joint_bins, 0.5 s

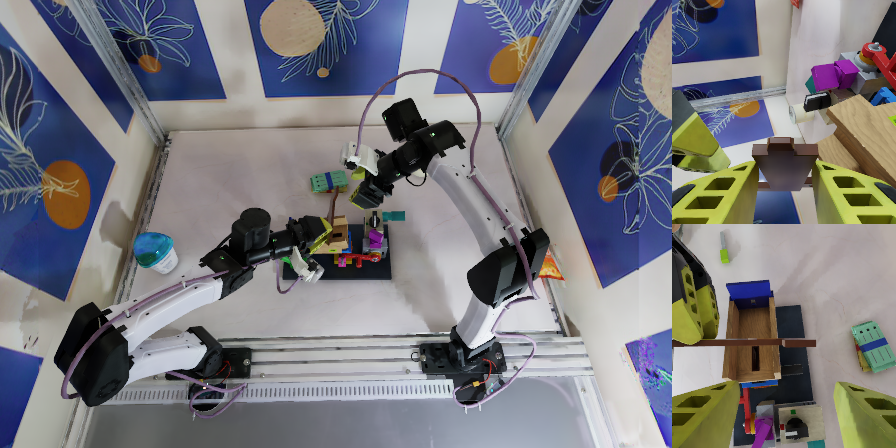R joints 25 100 107 -71 -34 -49, 320 -54 273, 9 67 -74, 99 -13 1, 56. L joints -41 65 36 10 23 103, 241 15 217, 41 -86 -30, -7 30 -95, 31. Camera -169 -15 949, 51 1 -86, -2 -100 -2

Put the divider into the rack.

128 128 128 128 128 128 153 127 134 118 138 129 128 0
